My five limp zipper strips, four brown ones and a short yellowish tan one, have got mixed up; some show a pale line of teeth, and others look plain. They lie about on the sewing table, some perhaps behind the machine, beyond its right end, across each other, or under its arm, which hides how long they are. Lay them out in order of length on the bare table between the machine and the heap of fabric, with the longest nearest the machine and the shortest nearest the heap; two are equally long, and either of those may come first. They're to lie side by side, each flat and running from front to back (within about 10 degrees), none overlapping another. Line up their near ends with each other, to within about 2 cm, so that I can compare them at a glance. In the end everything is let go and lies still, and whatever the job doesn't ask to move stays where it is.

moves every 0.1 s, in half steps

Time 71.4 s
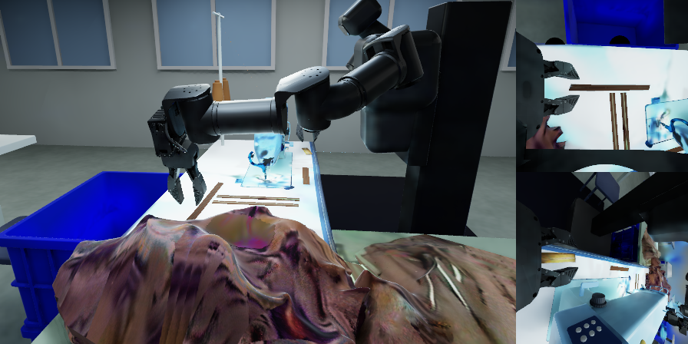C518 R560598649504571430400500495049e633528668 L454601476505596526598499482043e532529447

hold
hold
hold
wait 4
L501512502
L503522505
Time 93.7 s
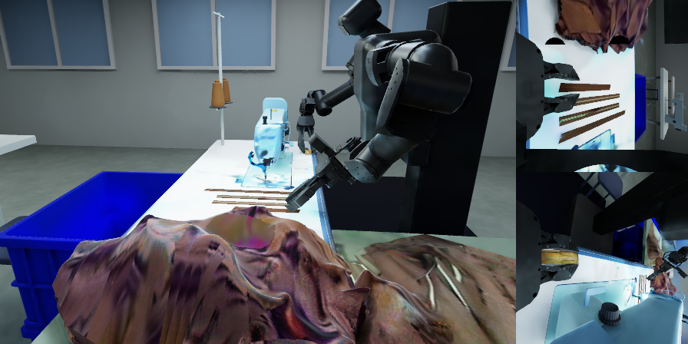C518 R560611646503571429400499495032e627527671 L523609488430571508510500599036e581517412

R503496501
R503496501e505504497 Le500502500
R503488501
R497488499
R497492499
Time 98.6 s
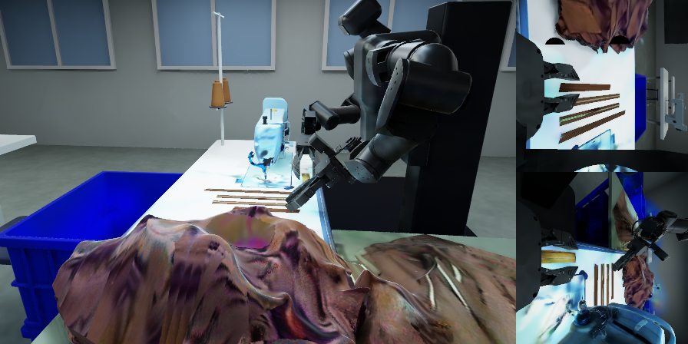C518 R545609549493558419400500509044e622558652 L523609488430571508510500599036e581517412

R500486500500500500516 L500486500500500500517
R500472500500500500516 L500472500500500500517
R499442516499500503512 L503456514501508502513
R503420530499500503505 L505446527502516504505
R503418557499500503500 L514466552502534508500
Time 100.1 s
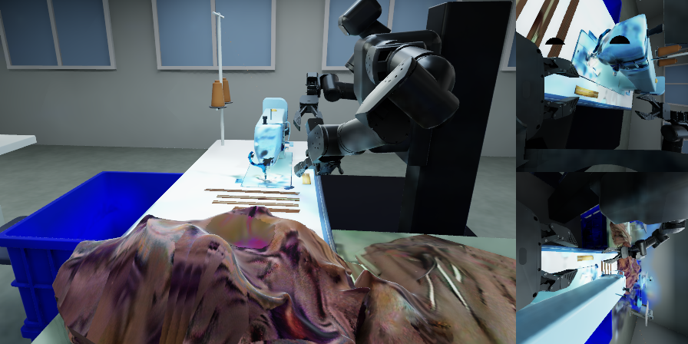C518 R553576607488555418401501515060e649540651 L544600539491559580599498513053e578524414

R517518609515508499500 L509488568505550504500
R514514574512504498500e511460517 L503490548505534504500e501592536
R507508548509504500500e508454523 L496494531504518503500e503562528
R508506523 L499498512502506499500
R503504510
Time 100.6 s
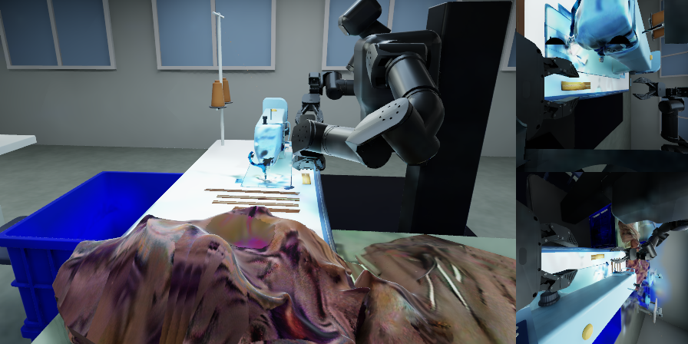C518 R555579620485561422402500518060e651534653 L546599548509557582599500490053e577542421

R500500504
R500500504
R498500505
hold
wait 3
L499512507
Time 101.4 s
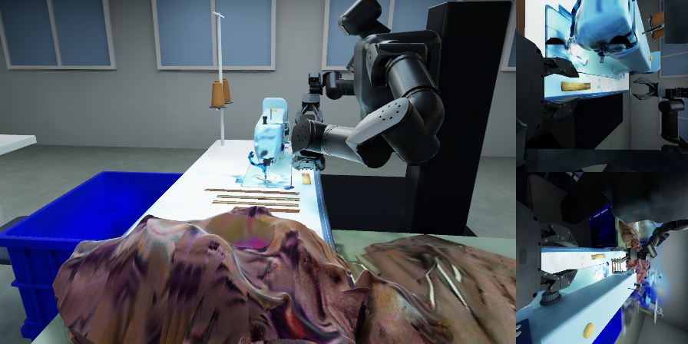C518 R555579621485562423402500519060e651534653 L545599548508557582600500490053e577542421

L501522515
L503538523499496498500
L503548530
L504544520
L505534509
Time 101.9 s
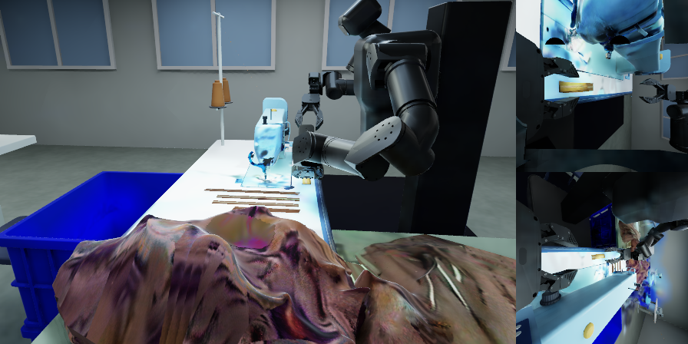C518 R555579621485562423402500519060e651534653 L545608553507557582600500492053e578551426

L501522502
L504514503
L503510501
L504508500
L504504500
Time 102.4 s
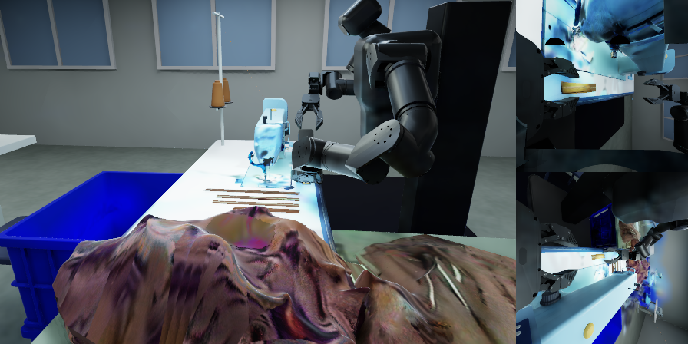C518 R555579621485562423402500519060e651534653 L545611553506557582600500492053e578552427

L505502502
L504500503500500500467
L504500503500500500467
L503502501500500500475
L502504499500500500489
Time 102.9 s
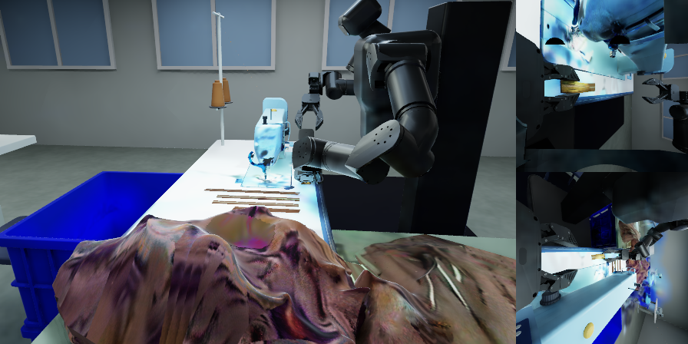C518 R555579621485562423402500519060e651534653 L545611553507557582600500492032e578552427

L502504499500500500489
L502504499500500500489
L501494497
L501486497
L500486500
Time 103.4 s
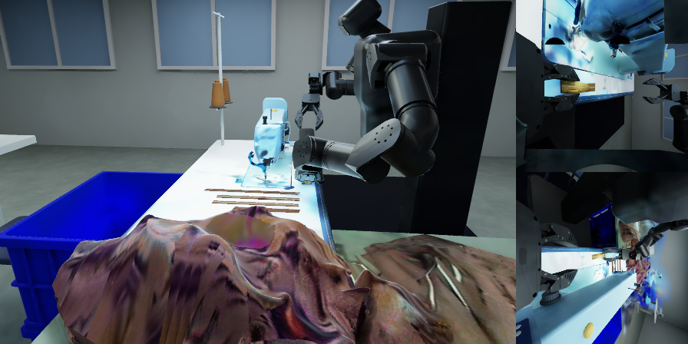C518 R555579621485562423402500519060e651534653 L546611553507558582600499492032e578551427

L497488504
L497492504
L497492504
L497492504
L497492504
L499492503
L499494503
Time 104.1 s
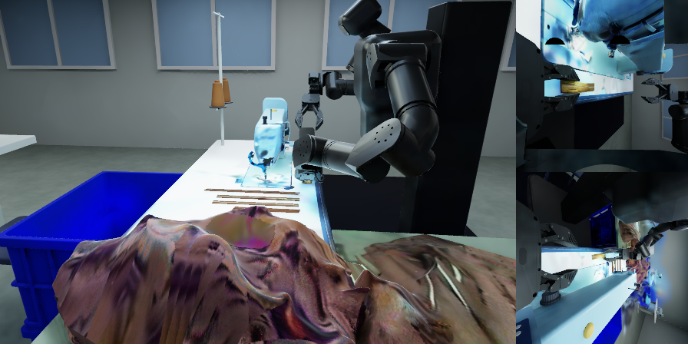C518 R555579621485562423402500519060e651534653 L546610553507557582600500492032e578551426

hold
hold
hold
hold
L501486497502498499490
L501472493504496498490
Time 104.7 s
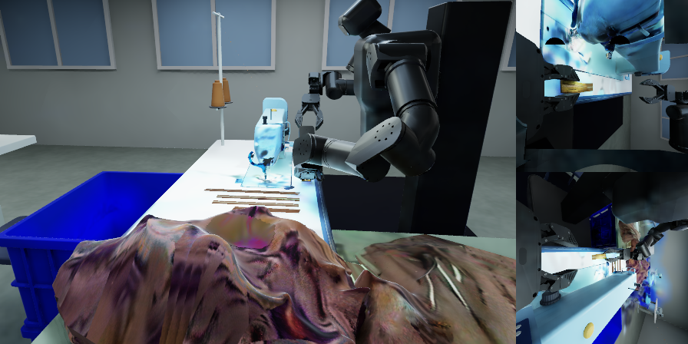C518 R555579621485562423402500519060e651534653 L545607553506556583600500493032e578548425

L508450473513490500490
L514432458522484499490
L511436440520476499490
L503440433518472500490
L491452419513466500490
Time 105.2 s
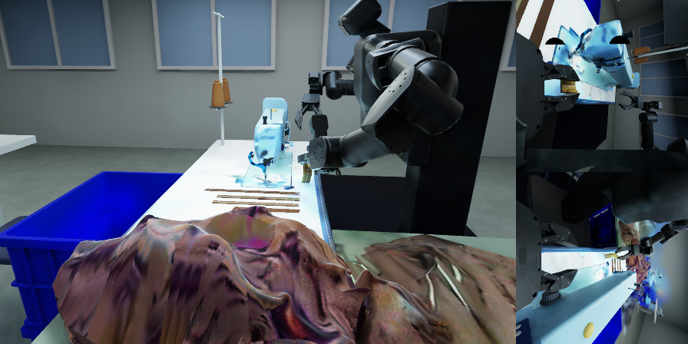C518 R555579621485562423402500519060e651534653 L544589540485539591599501515032e579523414

L481460408508458498490
L462476398503450496490
L441484393501442497490
L423498398498440496490e480458509
L414508405498440496490e488486504
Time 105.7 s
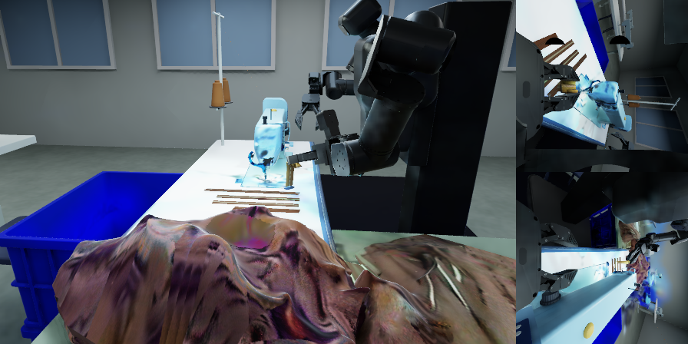C518 R555579621485562423402500519060e651534653 L526582514441536572578500563032e572501414

L411512409498440496490
L409514410498440496490
L407514414499440498490
L405512415500440500490
L415508425501446502490
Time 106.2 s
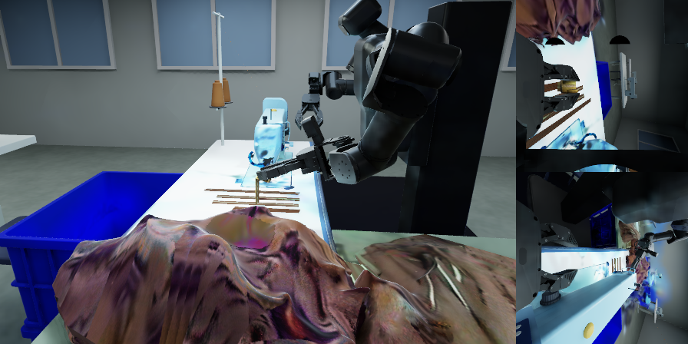C518 R555579621485562423402500519060e651534653 L501586489412538528531500595032e575507413

L423508432501452502490
L459514449501466497490
L494516463500478496490
L540530477500488491490
L573538488500496487490
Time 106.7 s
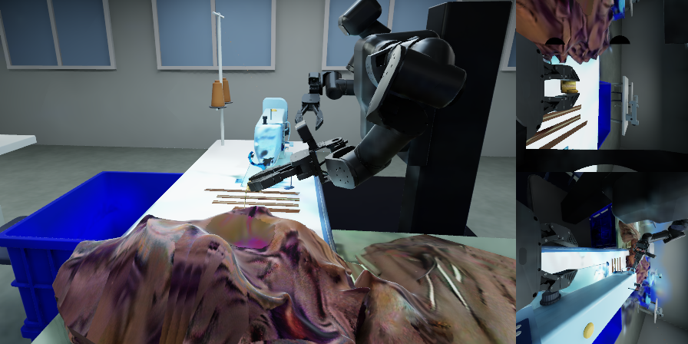C518 R555579621485562423402500519060e651534653 L498590478409541507507499600032e578514412

L586554491499500480490
L582562493498500479490
L573564493498500479490
L563564496499500480490
L552550495498500488490
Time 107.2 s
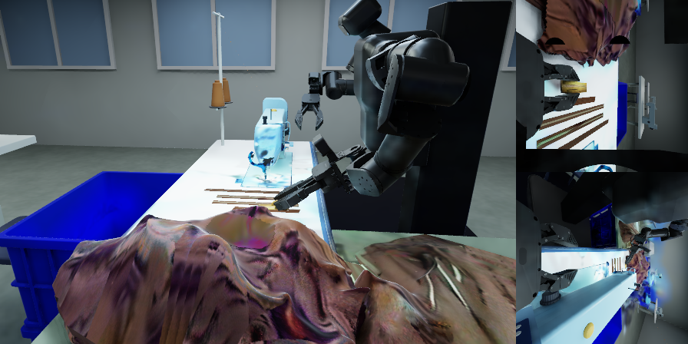C518 R555579621485562423402500519060e651534653 L515604477417555506507499600032e580515412

L546538493499500494490
L539528493
L535524493
L520514496499500498514
L510506497499500498514
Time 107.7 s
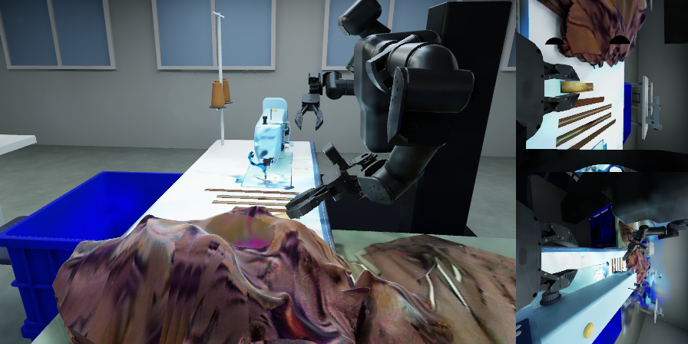C518 R555579621485562423402500519060e651534653 L522608476418557506506499600037e582518412

L504502500499500498511
L504502500499502498505
L504502500
L504502498
hold
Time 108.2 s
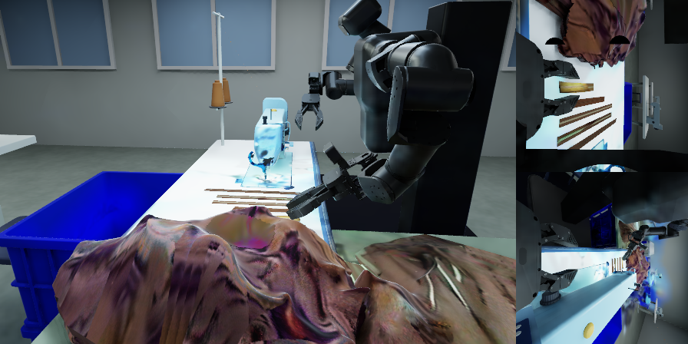C518 R555579621485562423402500519060e651534653 L523608476418557506507500600045e582517412

hold
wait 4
L500488500500500500530
L500476500500500500530
L500444504500500500522
L501418506500500500509
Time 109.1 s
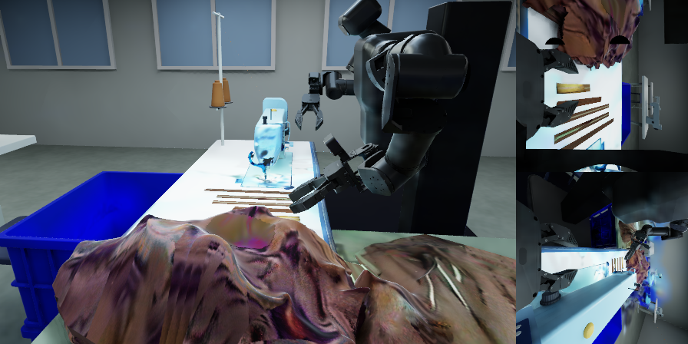C518 R555579621485562423402500519060e651534653 L523601475418557505507501600073e578510412

L500408513503504501500
L501410515
L499436512500504500500
L499460512
L500482504
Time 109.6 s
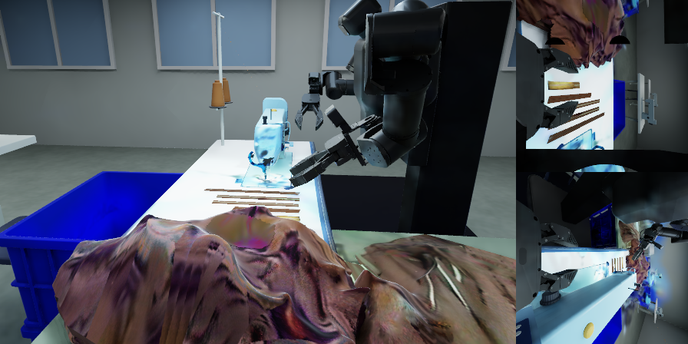C518 R555579621485562423402500519060e651534653 L523585478418557508510500600074e569494416

L499492503
L498496501
L496496502
L498496501
hold
hold
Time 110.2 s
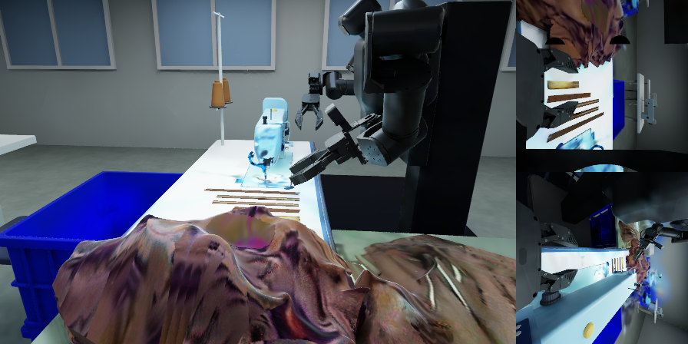C518 R555579621485562423402500519060e651534653 L523584478418557508510500600075e568494416

hold
hold
hold
hold
hold
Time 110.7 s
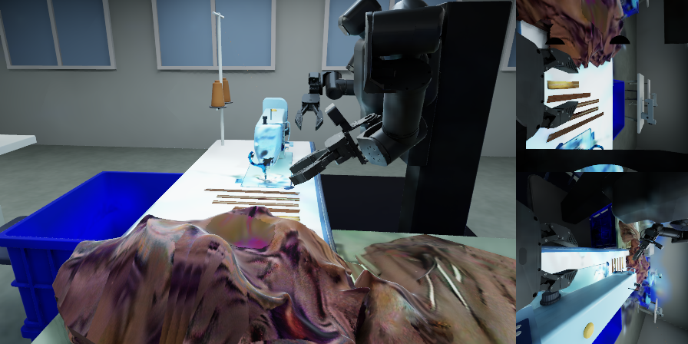C518 R555579621485562423402500519060e651534653 L523584478418557508510500600074e568494416

hold
hold
hold
hold
hold
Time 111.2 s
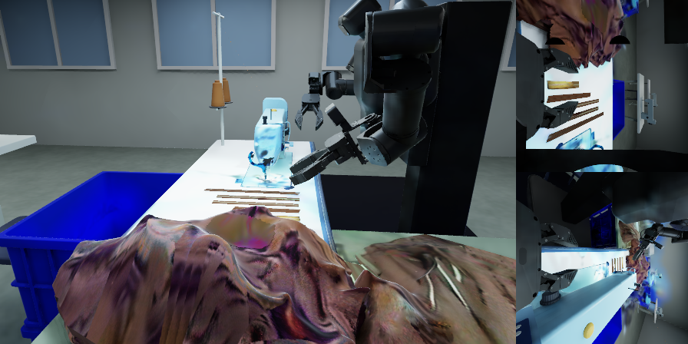C518 R555579621485562423402500519060e651534653 L523584478418557508510500600074e568494416

done
